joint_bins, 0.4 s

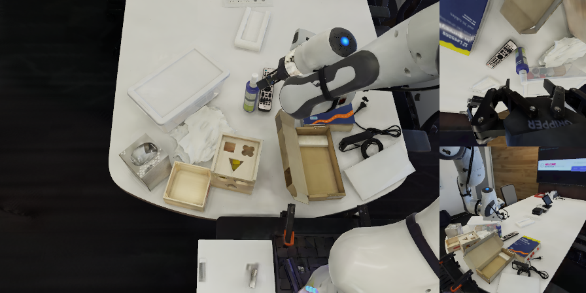R joints -28 35 31 -130 -25 185 -17, 619 120 226, 40 29 -87, -58 82 0, 81. Camera -10 293 1008, 45 -2 -89, -1 -100 1

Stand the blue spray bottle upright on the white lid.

160 157 103 153 132 139 129 231
